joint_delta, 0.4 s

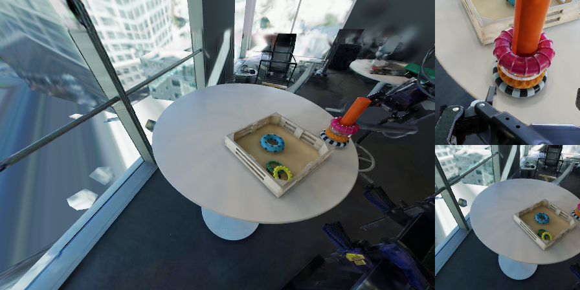R joints -42 46 -8 -96 52 99 30, 488 -292 108, 27 77 -58, 95 -32 2, 88. Camera 344 473 449, 61 -34 -72, -48 -88 1

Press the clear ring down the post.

R498498498499496489512500
